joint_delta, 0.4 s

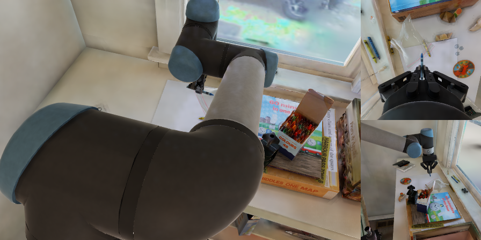R joints -179 -52 73 -118 -90 96, 750 145 123, 11 0 -99, -99 8 -10, 7. Camera 157 3 770, 56 20 -80, 32 -95 0

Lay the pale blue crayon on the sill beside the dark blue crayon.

R478576370543507424493
